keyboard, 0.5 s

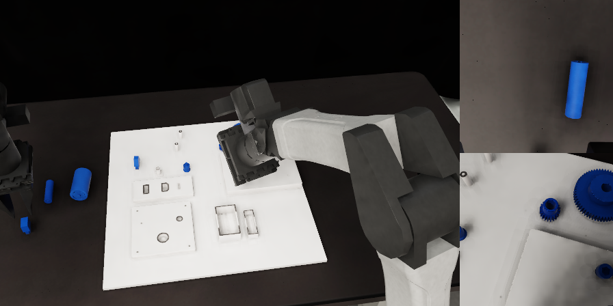R 31 667 585, -27 79 55, 90 0 44, 31. L -371 660 503, -3 99 12, 96 0 26, 27. Camera 706, 0 71 70, 100 0 0

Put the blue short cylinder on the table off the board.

R> f2 w1 L> r14 s1 x1
